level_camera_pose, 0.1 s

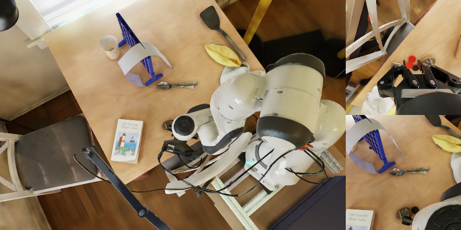R 39 1186 193, 1 100 9, -95 -1 31, 44. Camera 1236, -1 97 23, 100 1 0
R510796298501600509405499531044

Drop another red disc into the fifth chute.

R508800298504599511405500531044
